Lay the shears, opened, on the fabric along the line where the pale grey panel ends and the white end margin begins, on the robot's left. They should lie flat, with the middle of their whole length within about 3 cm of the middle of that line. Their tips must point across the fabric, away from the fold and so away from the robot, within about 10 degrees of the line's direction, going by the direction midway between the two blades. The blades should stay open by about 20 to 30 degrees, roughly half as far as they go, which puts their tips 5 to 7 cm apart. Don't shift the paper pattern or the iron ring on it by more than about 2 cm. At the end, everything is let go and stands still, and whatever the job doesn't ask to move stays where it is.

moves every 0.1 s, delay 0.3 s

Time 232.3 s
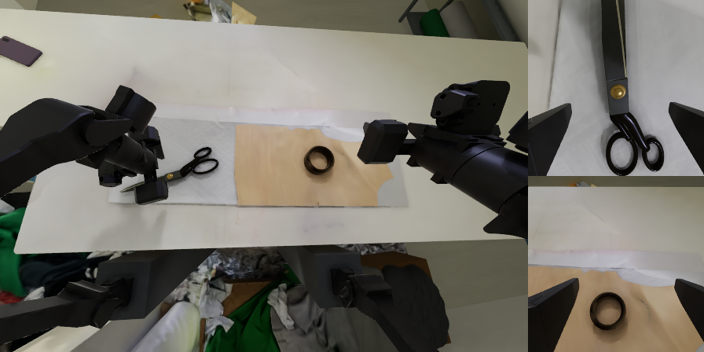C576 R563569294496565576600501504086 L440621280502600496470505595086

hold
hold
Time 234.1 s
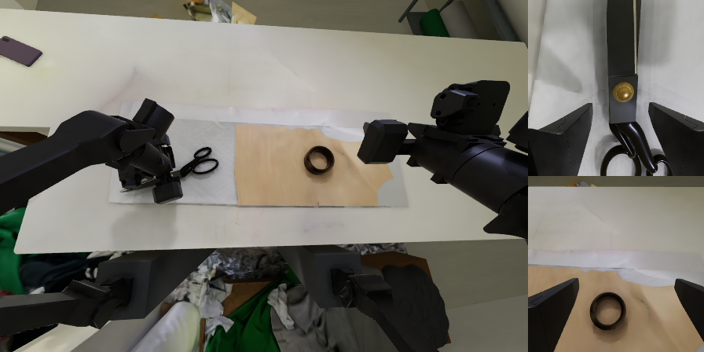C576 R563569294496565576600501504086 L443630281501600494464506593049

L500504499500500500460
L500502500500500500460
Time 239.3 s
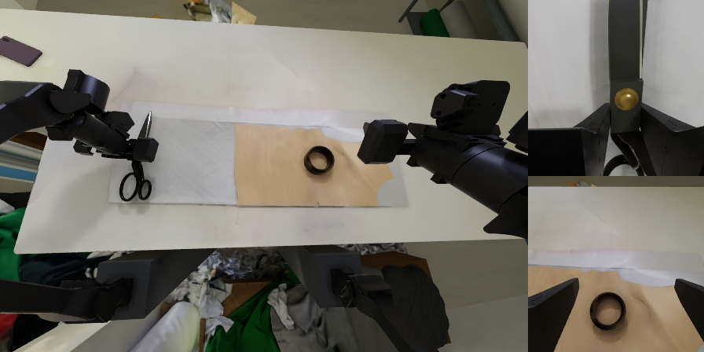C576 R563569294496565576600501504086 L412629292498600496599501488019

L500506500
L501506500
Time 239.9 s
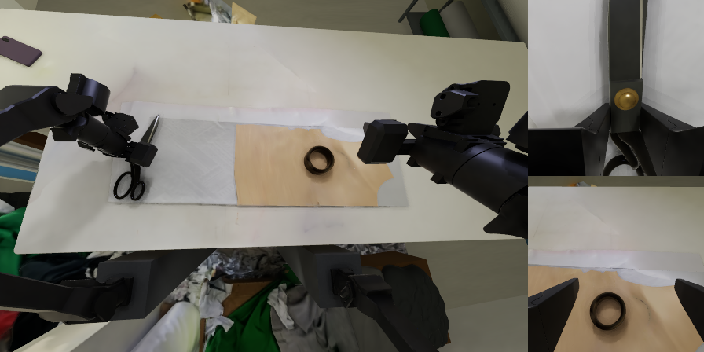C576 R563569294496565576600501504086 L410633293498600496596501474019

L500499500
L500494499
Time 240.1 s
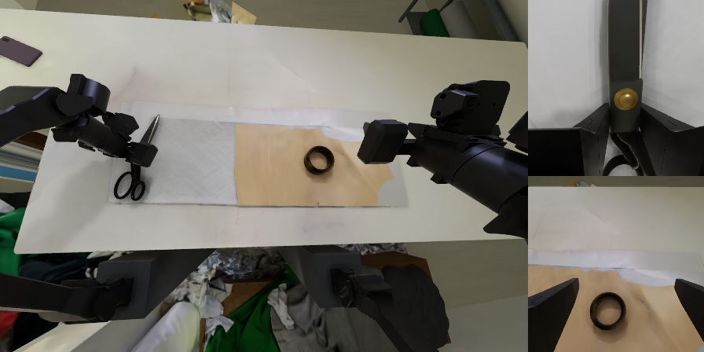C576 R563569294496565576600501504086 L410633293498600496596501474030

L501487499
L500480500
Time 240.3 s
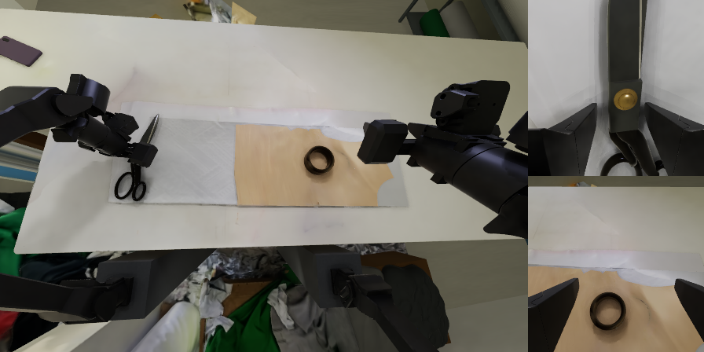C576 R563569294496565576600501504086 L410633293498600496596501474041

L500477500
L500486500
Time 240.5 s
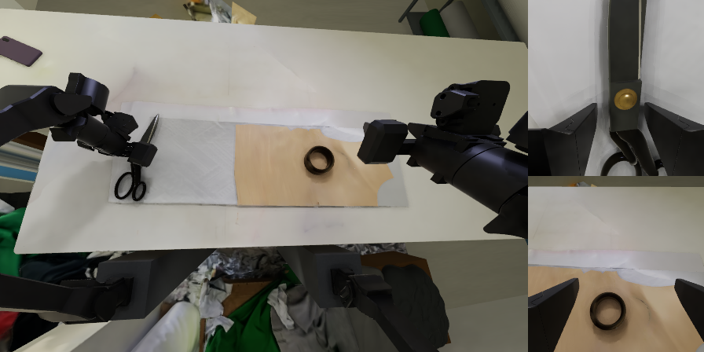C576 R563569294496565576600501504086 L410631293498600497596501474041

L499495500
hold
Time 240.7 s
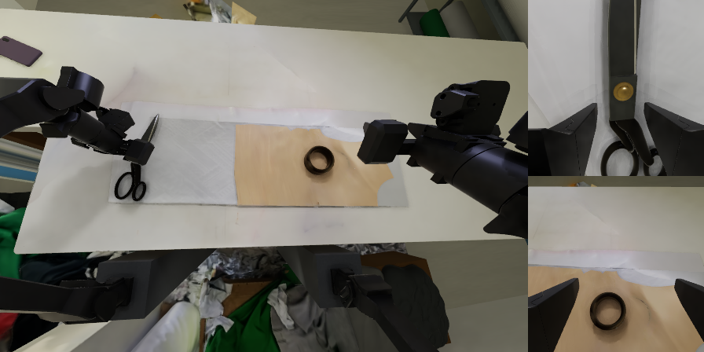C576 R563569294496565576600501504086 L410627293498600496596501473041

hold
hold
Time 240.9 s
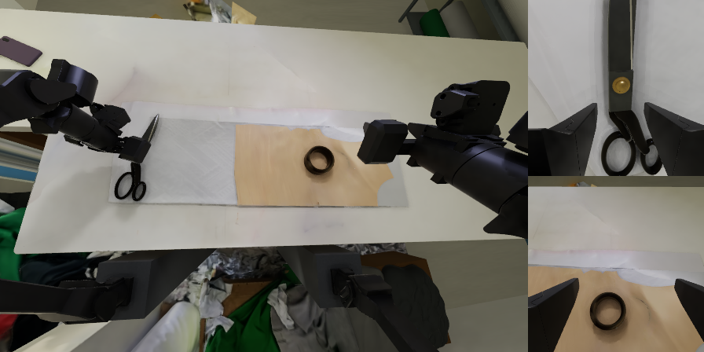C576 R563569294496565576600501504086 L410625293498600496596501473041

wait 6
L500499496500501500500
L501498484500506500500
L501499468500511500500
L501500458500514500500
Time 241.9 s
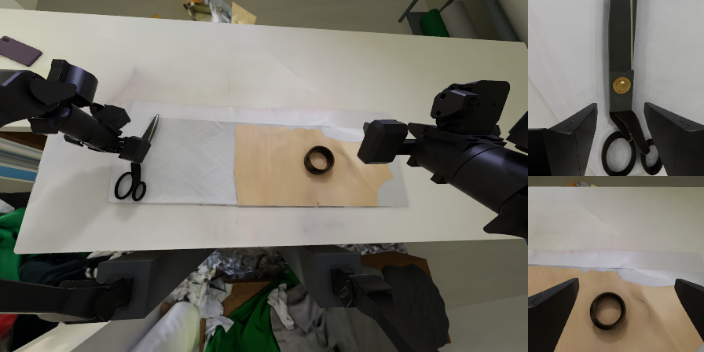C576 R563569294496565576600501504086 L410625293498600496596501473041

L501502455500515500500
L500504460500513500500
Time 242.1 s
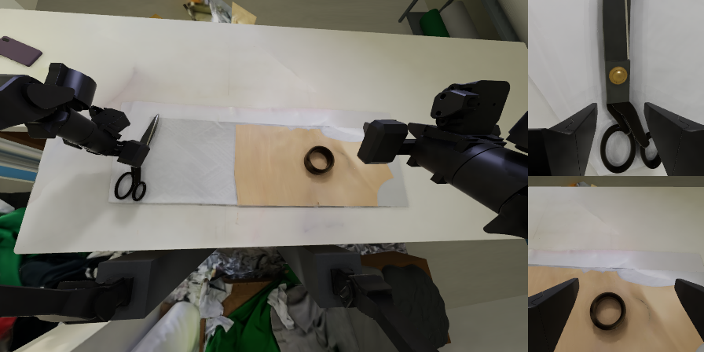C576 R563569294496565576600501504086 L410624289498600496595501469041

L500504473500509500500
L500502488500504500500
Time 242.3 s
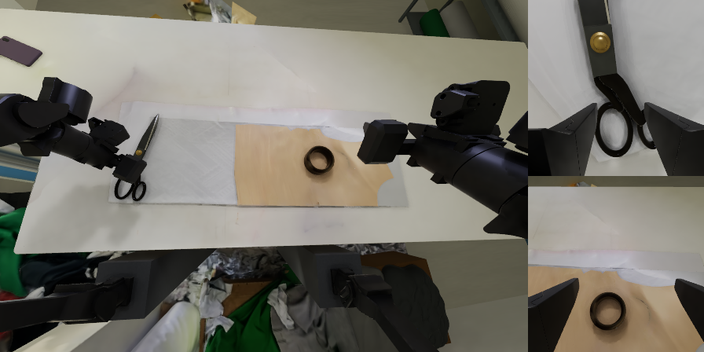C576 R563569294496565576600501504086 L410624280498600497591500460041

L500500497
hold
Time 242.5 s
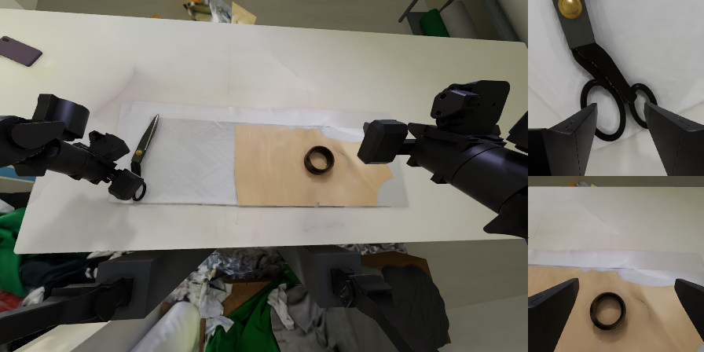C576 R563569294496565576600501504086 L410624273498600497587500451041

hold
hold
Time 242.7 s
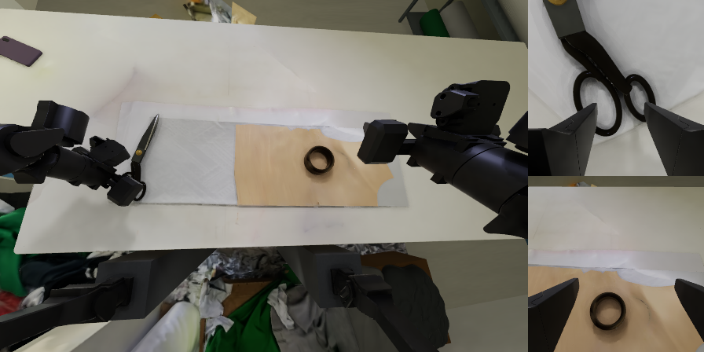C576 R563569294496565576600501504086 L410624271498600497586500450041

L499507499
L499512500
L499512500
L499512500
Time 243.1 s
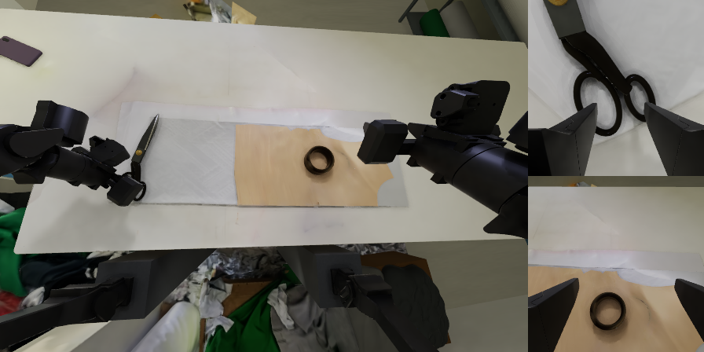C576 R563569294496565576600501504086 L410625271498600497587500450041

L499513500
L500511500
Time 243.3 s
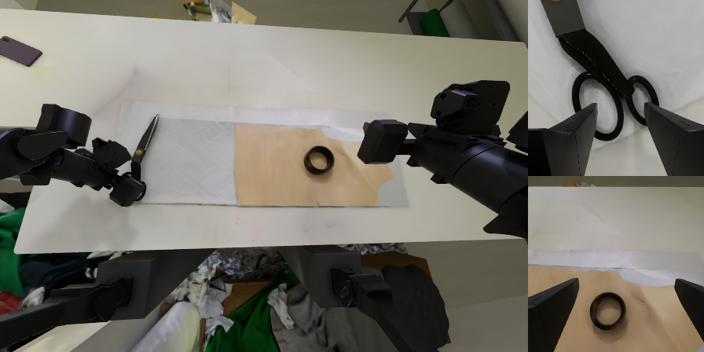C576 R563569294496565576600501504086 L410627271498600497587500450041

L500507501
L500506500
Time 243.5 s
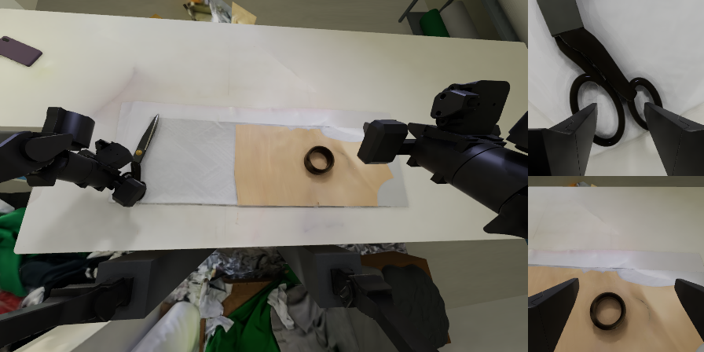C576 R563569294496565576600501504086 L409630271498600498587500450041

L502504501499499500507
L504501503500498500507
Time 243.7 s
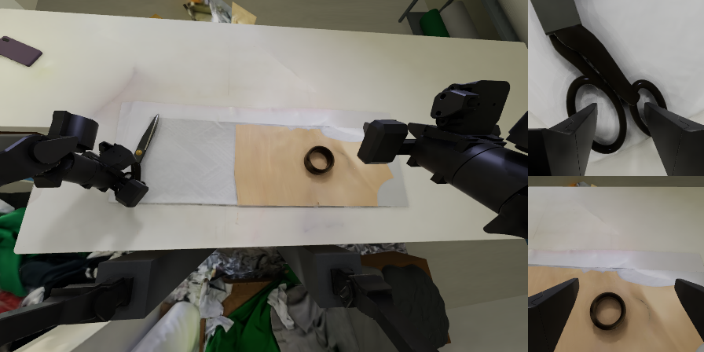C576 R563569294496565576600501504086 L409632271498600498587500450041

L506499505500496500516
L507500506500494500511
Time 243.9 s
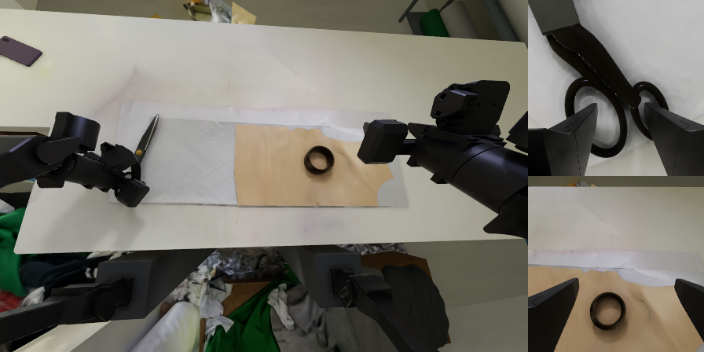C576 R563569294496565576600501504086 L409633271498600497587500450042

L508500506500488500516
L508500505500483500509
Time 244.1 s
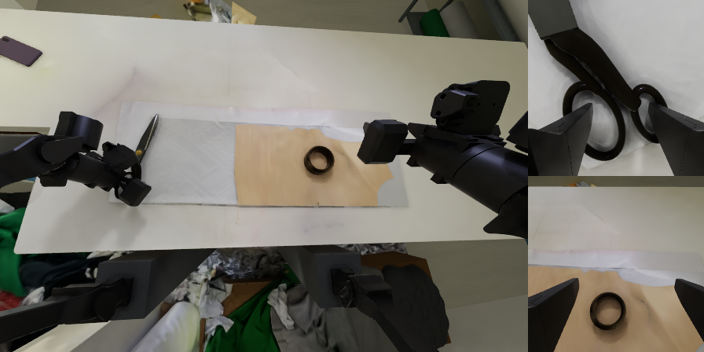C576 R563569294496565576600501504086 L410633272498600497587500451051

L508501504500482500515
L507501504500483500508
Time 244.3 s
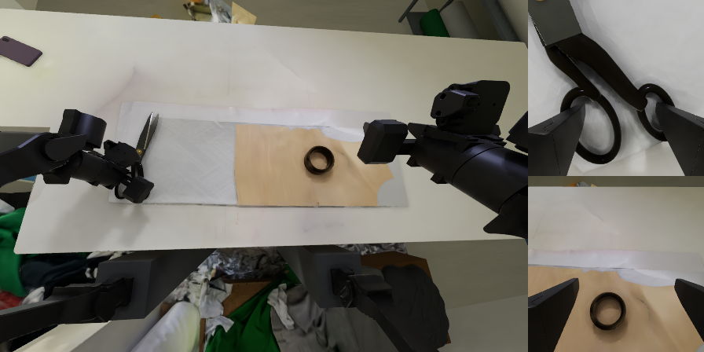C576 R563569294496565576600501504086 L412633273498600497590501456063

L506500503500487500511
L504500503500490500505
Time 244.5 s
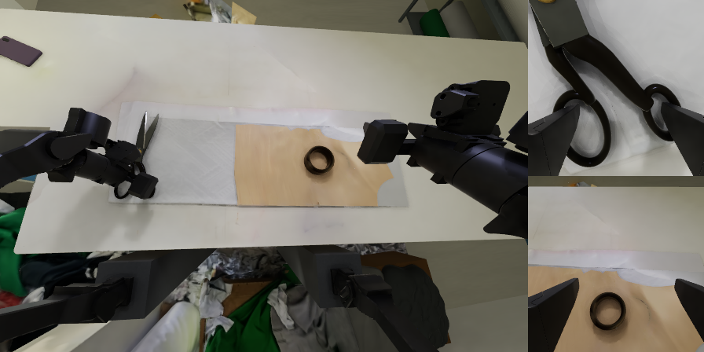C576 R563569294496565576600501504086 L413633273498600497595501468073

L503500502500495500500
hold
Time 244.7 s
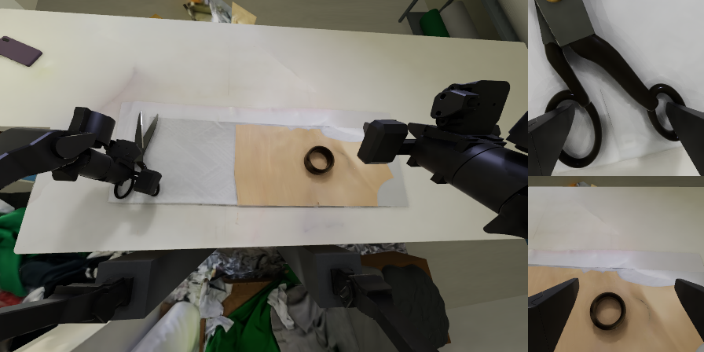C576 R563569294496565576600501504086 L415633274498600496598501478081

L500493500
L500486500
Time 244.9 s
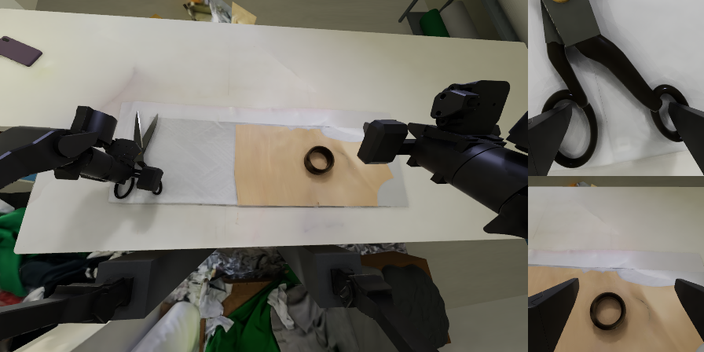C576 R563569294496565576600501504086 L416633275498600496599502484085

L500472500
L500462500
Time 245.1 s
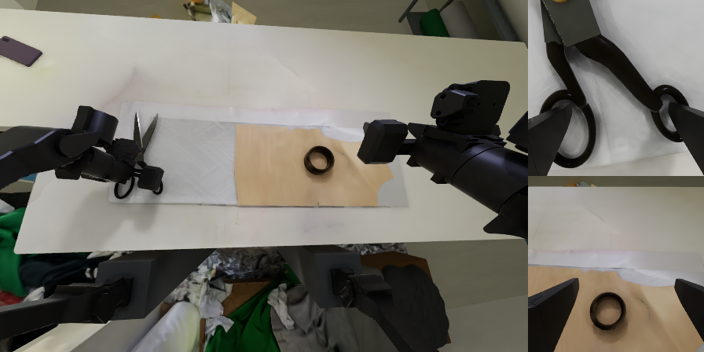C576 R563569294496565576600501504086 L416633275498600496599502485085

L500474501
L500491500
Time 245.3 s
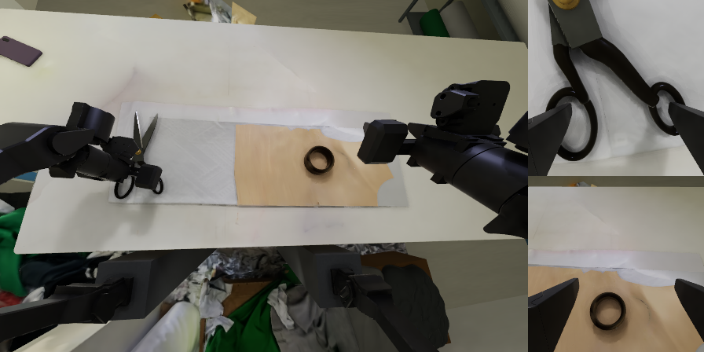C576 R563569294496565576600501504086 L416629275498600497599502485085

hold
hold
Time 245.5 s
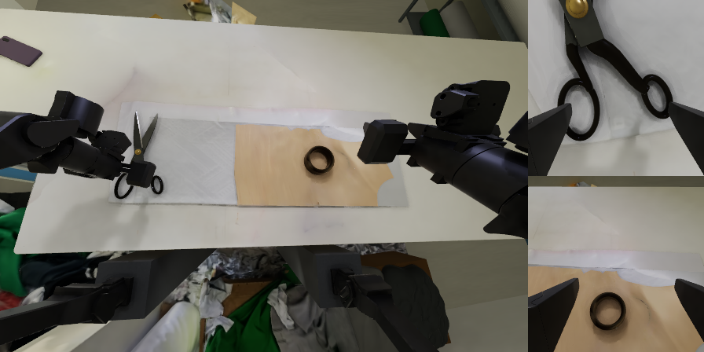C576 R563569294496565576600501504086 L416622275498600496599502485085

hold
L496480501508500499500
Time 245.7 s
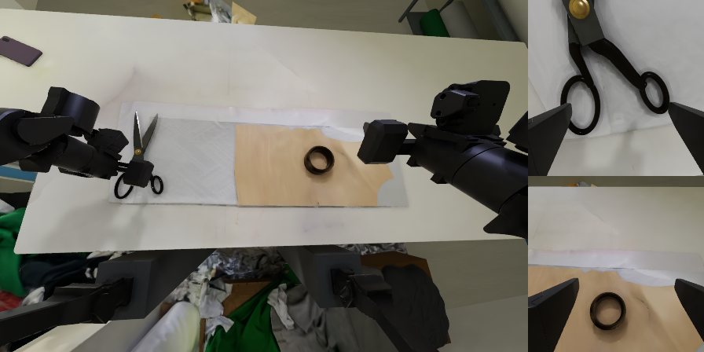C576 R563569294496565576600501504086 L416621275498600496599502485085

L493461502516500498500
L486448503520500497500
L482446502520500497500
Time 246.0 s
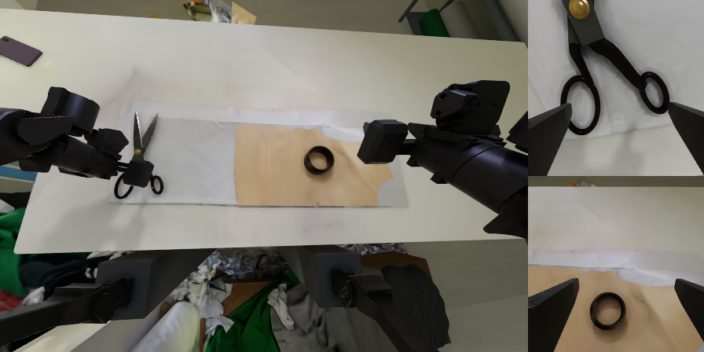C576 R563569294496565576600501504086 L416620275498600498599502485085

L480449502520500497500
L480454502520500497500
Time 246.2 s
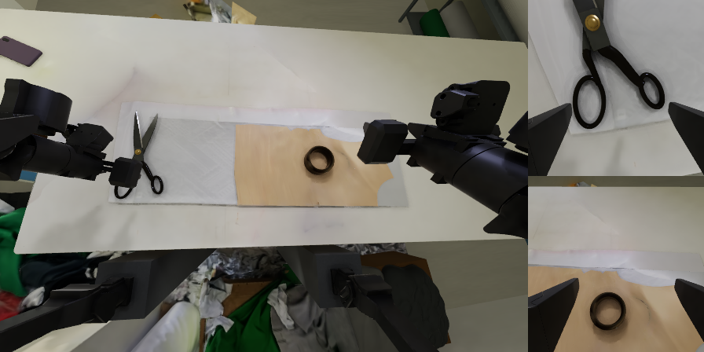C576 R563569294496565576600501504086 L414611276500600510599502485085

L488474501512500498500
L496491500505500499500
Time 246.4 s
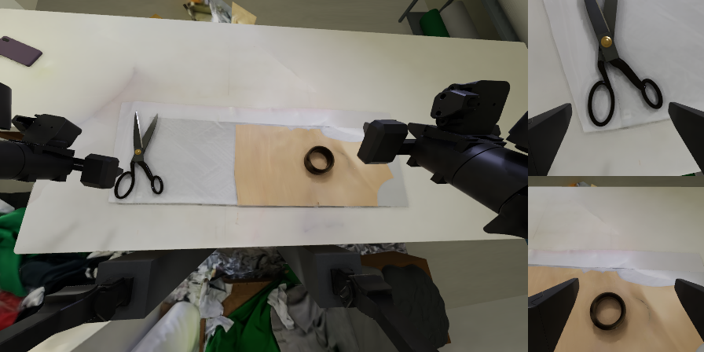C576 R563569294496565576600501504086 L410601276502597524599501485085

hold
hold
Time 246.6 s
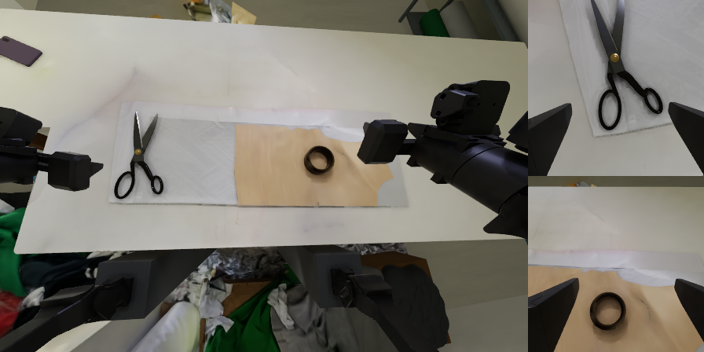C576 R563569294496565576600501504086 L407593277504593535599501485085

hold
hold
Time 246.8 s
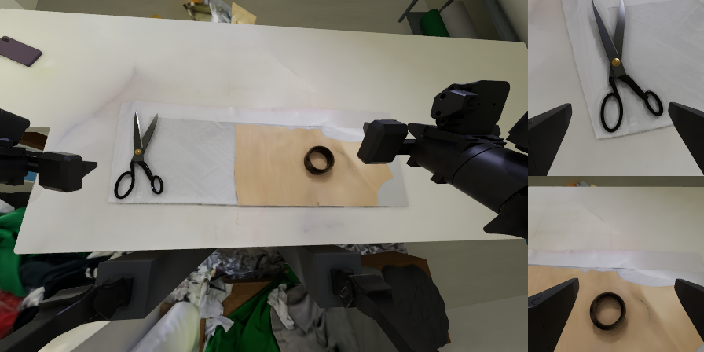C576 R563569294496565576600501504086 L406592277505593537599501485085

hold
hold
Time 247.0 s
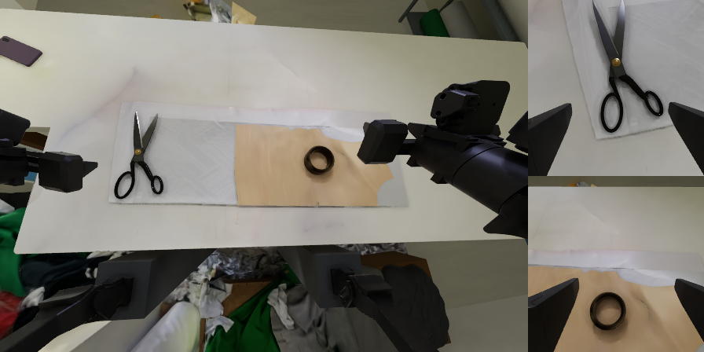C576 R563569294496565576600501504086 L406592277505593537599501485085

hold
hold
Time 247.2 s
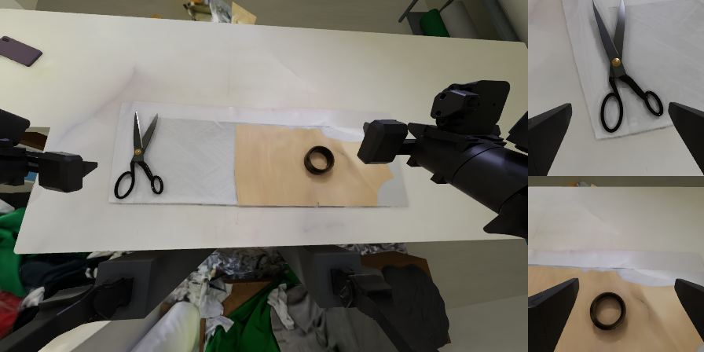C576 R563569294496565576600501504086 L406592277505593538599501485085

hold
hold
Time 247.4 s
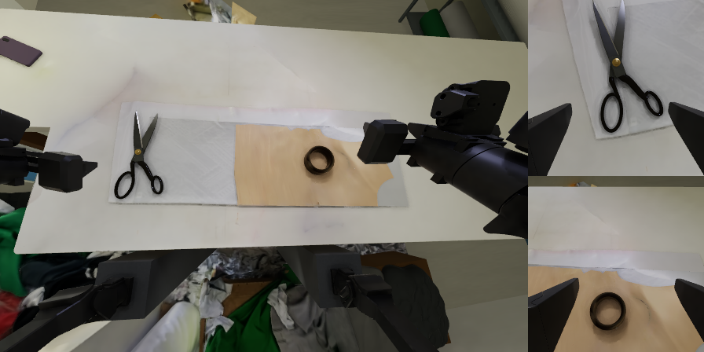C576 R563569294496565576600501504086 L406592277505593538599501485085

hold
hold
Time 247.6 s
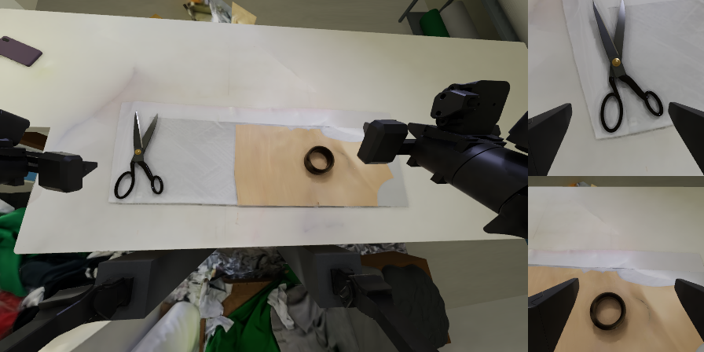C576 R563569294496565576600501504086 L406592277505593538599501485085

hold
hold
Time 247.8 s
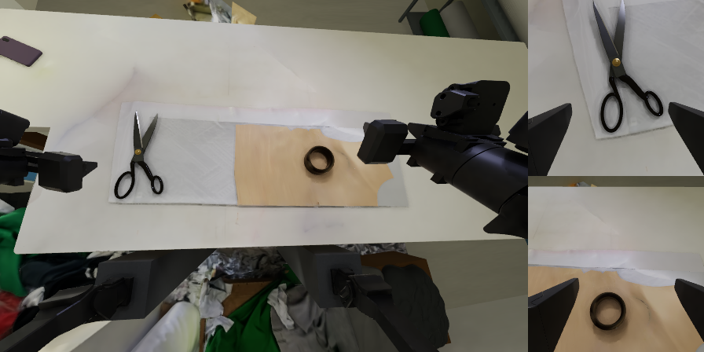C576 R563569294496565576600501504086 L406592277505593538599501485085

done
